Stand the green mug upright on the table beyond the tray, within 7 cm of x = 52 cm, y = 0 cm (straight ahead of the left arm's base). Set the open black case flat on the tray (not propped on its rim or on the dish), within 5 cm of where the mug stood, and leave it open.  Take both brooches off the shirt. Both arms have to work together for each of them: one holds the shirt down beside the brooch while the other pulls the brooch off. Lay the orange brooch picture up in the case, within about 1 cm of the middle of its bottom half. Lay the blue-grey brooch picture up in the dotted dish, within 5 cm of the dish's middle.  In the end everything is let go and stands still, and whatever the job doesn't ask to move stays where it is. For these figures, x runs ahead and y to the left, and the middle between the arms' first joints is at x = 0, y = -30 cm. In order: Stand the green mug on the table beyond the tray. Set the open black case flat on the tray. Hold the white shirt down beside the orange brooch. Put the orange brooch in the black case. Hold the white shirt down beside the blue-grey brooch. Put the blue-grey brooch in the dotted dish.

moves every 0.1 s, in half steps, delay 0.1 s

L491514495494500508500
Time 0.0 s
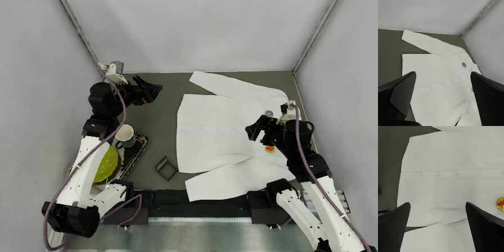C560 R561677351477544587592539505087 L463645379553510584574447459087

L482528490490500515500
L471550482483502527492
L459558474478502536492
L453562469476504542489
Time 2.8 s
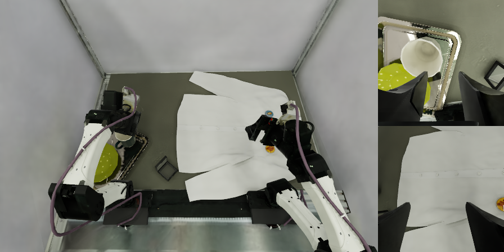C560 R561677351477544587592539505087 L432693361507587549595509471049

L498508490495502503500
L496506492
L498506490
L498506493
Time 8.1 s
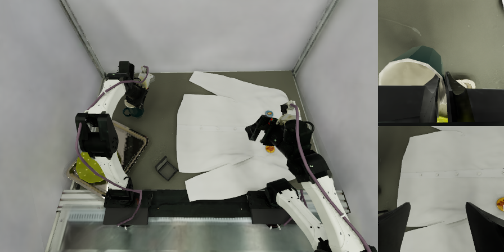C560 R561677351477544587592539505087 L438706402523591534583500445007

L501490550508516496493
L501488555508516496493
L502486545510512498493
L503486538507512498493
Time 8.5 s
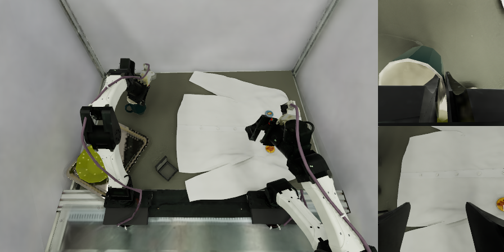C560 R561677351477544587592539505087 L438709408527591533580498440007

L503484531507510498493
L502480535508510496493
L502482535510508498493
L500482531507508498493
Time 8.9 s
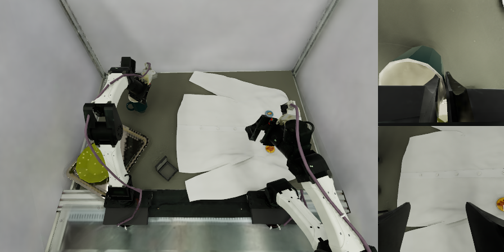C560 R561677351477544587592539505087 L439710411529590532578497438007

L502482530507508498493
L502480530507508498493
L500480526507508498493
L500476518507506498493
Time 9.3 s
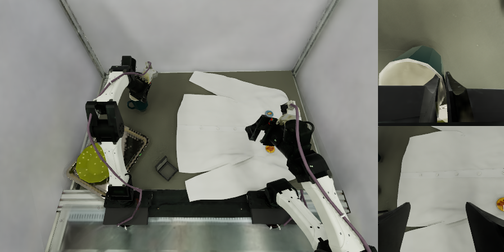C560 R561677351477544587592539505087 L439712414530590531577496436007

L500474513507504498493
L501472511508504499493
L501472511508504499493
L501472511508504499493
L501474511508502499493
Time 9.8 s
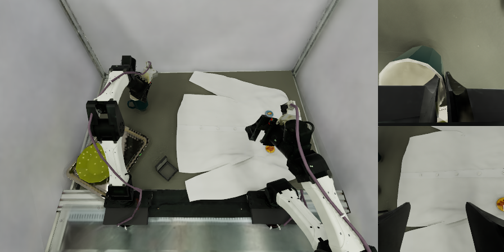C560 R561677351477544587592539505087 L439711415531590531576496435007

L501478508506502499493
L499486504
L499490502
L500494500
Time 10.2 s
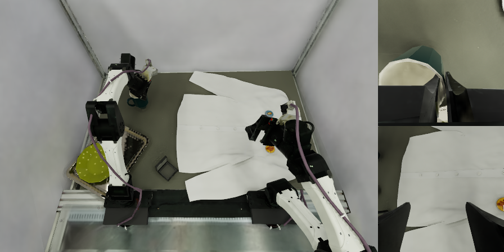C560 R561677351477544587592539505087 L439709416531589532575497434007

L498498499
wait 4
L501516506506500502493
L502534510510500503493
L502544504506500502493
L501544496
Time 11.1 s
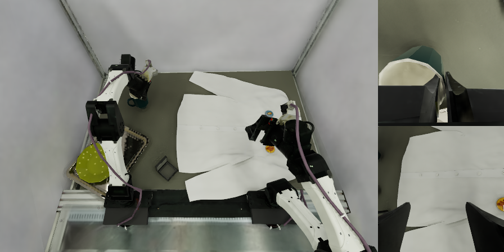C560 R561677351477544587592539505087 L439714416531589532575497434007

L503518500
L502510504506500502493
L503510503503500503529
L502508501503500503529
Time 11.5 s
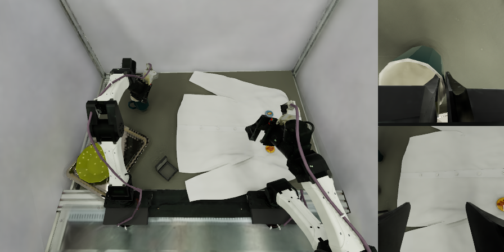C560 R561677351477544587592539505087 L439715416532589533575498434010

L503510500503500503525
L501512496
L502514488
L502514488495500503500
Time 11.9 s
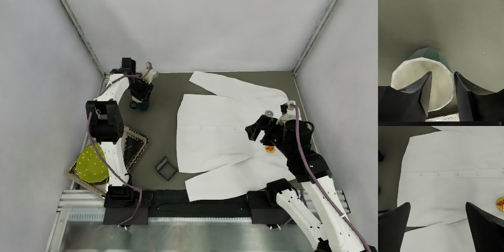C560 R561677351477544587592539505087 L439714417532588536575500434035

L500514490495500503500
L498496490
L496482489
L494456485
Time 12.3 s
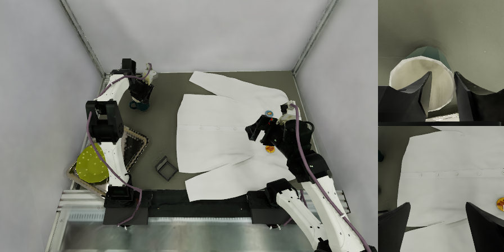C560 R561677351477544587592539505087 L439715417531588536576500434035

L491432482
L494406482499506502500
L500394482501514506500
L506400474500528510500
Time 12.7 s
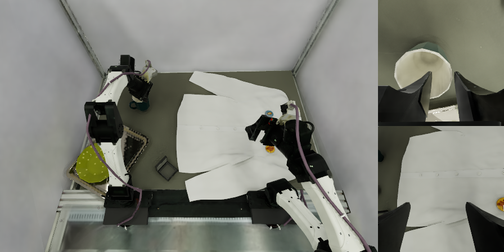C560 R561677351477544587592539505087 L438705416530588536574502433035

L513414464497538516500
L518434453495546519507
L524448445494552521507
L527462429491554521512
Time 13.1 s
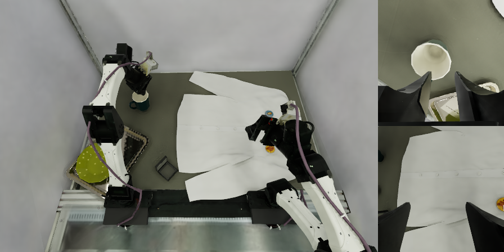C560 R561677351477544587592539505087 L441692414531589534560509421041

L524466419491554524507
L525472409492554522512
L525478402492554522508
L525496394491550521511
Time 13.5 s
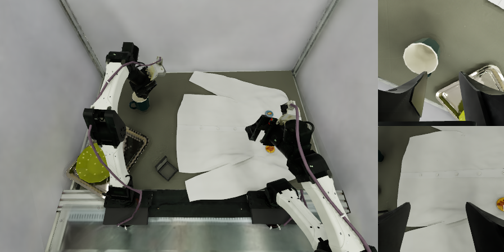C560 R561677351477544587592539505087 L446687404529592526536514408055

L522510397489546520506
L521522401489540517508
L522524407490538515505
L521526411490536515508
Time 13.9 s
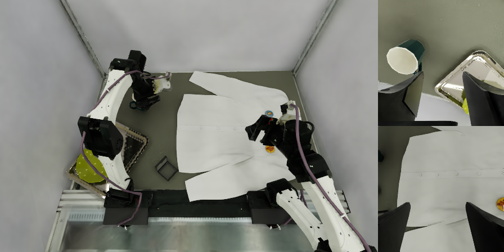C560 R561677351477544587592539505087 L450688388527595517514513402065

L523526418491534514506
L523528421493534512508
L523530421493534512505
L523530421493534512507
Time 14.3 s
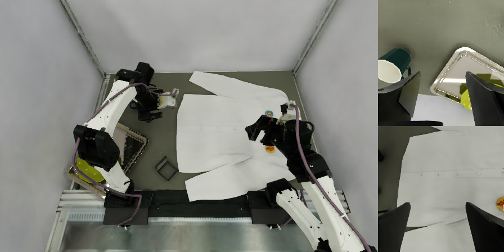C560 R561677351477544587592539505087 L454691374524597509496511401074

L525530422496534512500
L525532422494532511506
L522534422493532512500
L522534422493532512506
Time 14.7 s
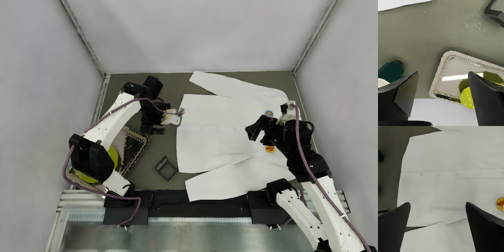C560 R561677351477544587592539505087 L459694362521598505478509403081

L521538424491532514500
L522540422493530515500
L521540424494530513500
L519540423494530513500
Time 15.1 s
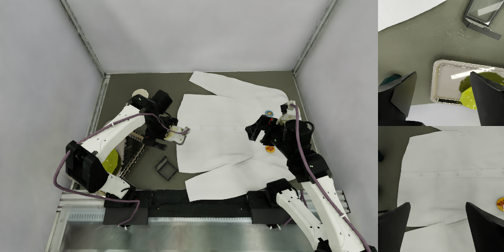C560 R561677351477544587592539505087 L463699349517599500460507409084

L518540424494528513500
L510530449494518511500
L508530455494514511500
L506530458494510511500
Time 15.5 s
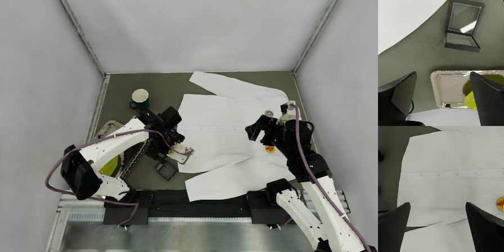C560 R561677351477544587592539505087 L467703340514599498445506416084

L505532453494512513500
L503524461494508511500
L501520470494504511500
L497518475494502511500
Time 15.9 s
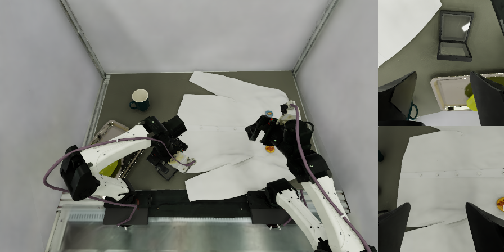C560 R561677351477544587592539505087 L469706334512599496439504421084

L497520472496504512500
L497520472494504511500
L495518475494502511500
L494516479494500511500
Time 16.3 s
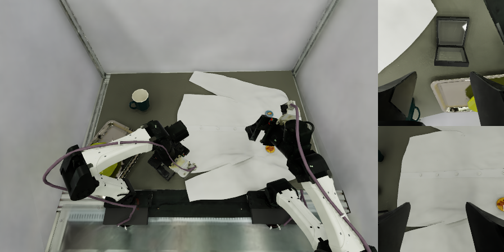C560 R561677351477544587592539505087 L470707331510599496435503424084

L495516478494500511500
L495516478494502511500
L492516481494500511500
L489512488495498509500
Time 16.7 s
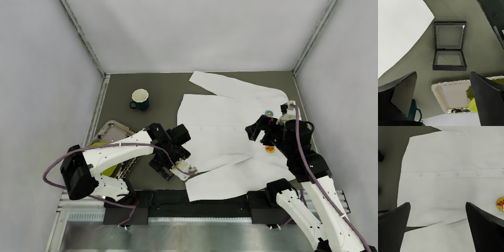C560 R561677351477544587592539505087 L471708329509599495433503426084

L486510491495496509500
L488510493495496509500
L488510493495496509500
L488510493494496511500
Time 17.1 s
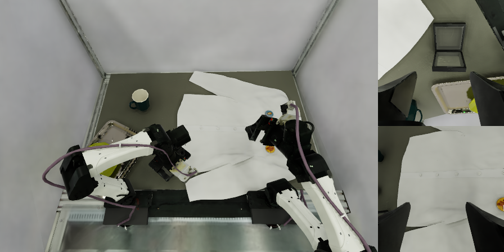C560 R561677351477544587592539505087 L471709329510599496433503426084

L488510493495496509500
L489508494495496509500
L492508494497498507500
L494506495497500507500
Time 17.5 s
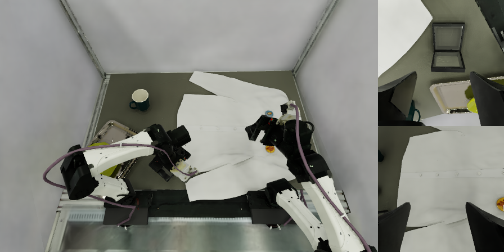C560 R561677351477544587592539505087 L471709329508600495435501424084

L494502495
L494500498
L497498497
hold
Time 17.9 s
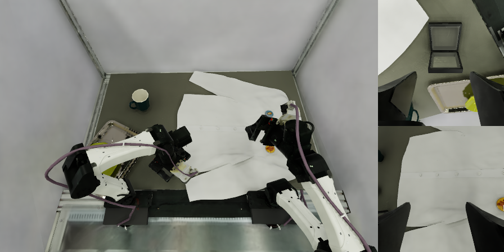C560 R561677351477544587592539505087 L470710328505600494434499425084

hold
hold
hold
hold
L503498503
L503498503
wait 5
L507516503506500499500
L512532504511500499500
L512542504510498500500
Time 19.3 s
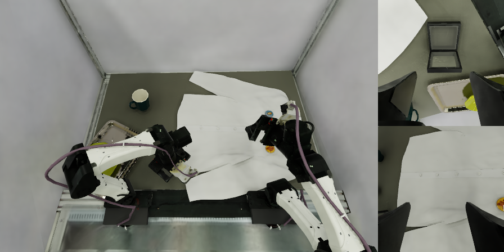C560 R561677351477544587592539505087 L470711328505600495434499425084

L507548503508498499500
L508544506504496498500
L508542506504496495500
L508540506
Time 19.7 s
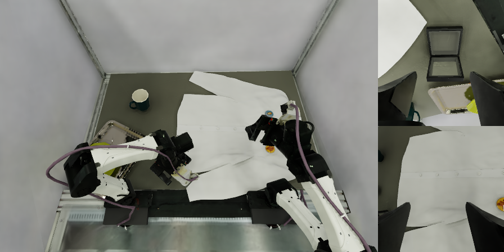C560 R561677351477544587592539505087 L470716327504600497433500426084

L507542503
L506542502
L506542502
L506542502
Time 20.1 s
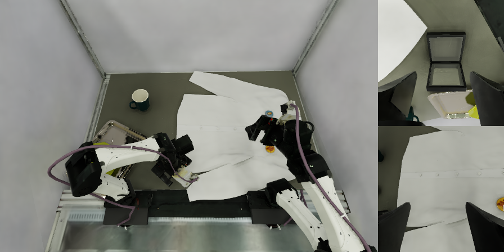C560 R561677351477544587592539505087 L471721327504600497433501426084

L506542502
L506542502
L506542502
L506542502
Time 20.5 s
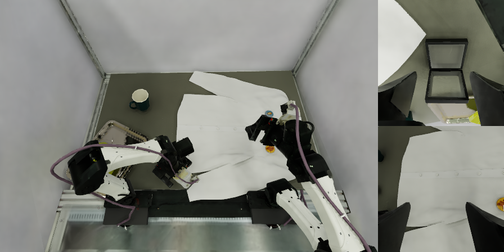C560 R561677351477544587592539505087 L471726328504600497433501425084

L506542502
L504540501
L503540500
L497540497500498500500
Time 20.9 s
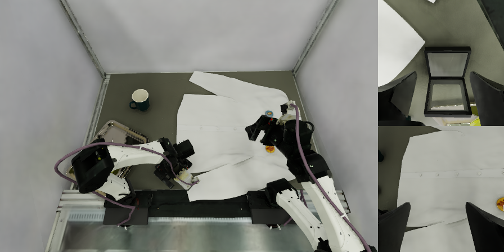C560 R561677351477544587592539505087 L471731328504600497434501425084

L491538492499498504500
L492530494
L494520495
L497512497500498500495
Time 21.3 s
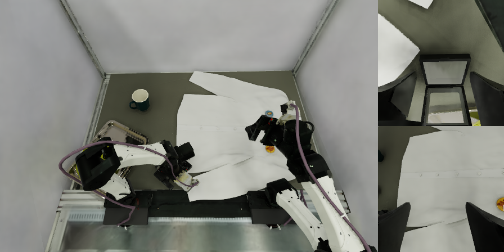C560 R561677351477544587592539505087 L470735327502600497433499425084

L496510499500498500495
L496510499
L497510497
L497508497
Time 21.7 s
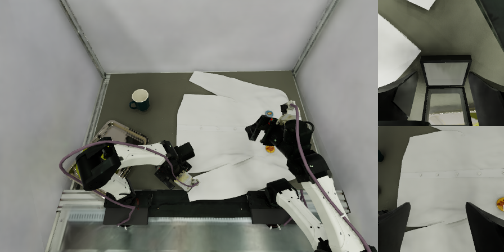C560 R561677351477544587592539505087 L470735327502600497434499425080

L497506497
L498502499501498498460
L500502500501498498460
L500500500500500500460
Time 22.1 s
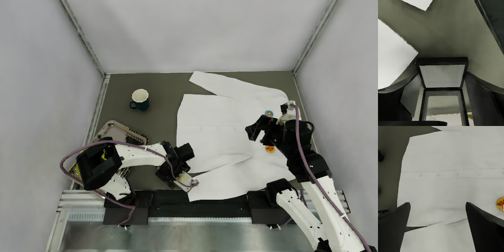C560 R561677351477544587592539505087 L470736327502600497434499425068

L500500500500500500460
L500500500500500500460
L500500500500500500460
L497480500
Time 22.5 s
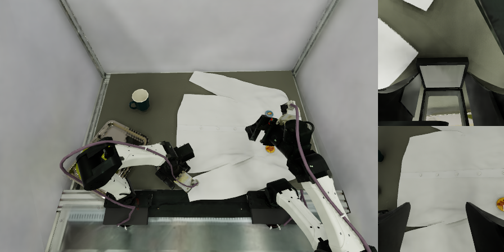C560 R561677351477544587592539505087 L470736327502600497434499425068

L497460500
L483436512501498498490
L473414524501496498490
L457416540504492498490
L440430549503490500490
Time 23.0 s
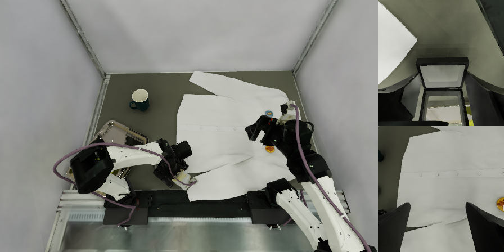C560 R561677351477544587592539505087 L467728329504600498437501422068

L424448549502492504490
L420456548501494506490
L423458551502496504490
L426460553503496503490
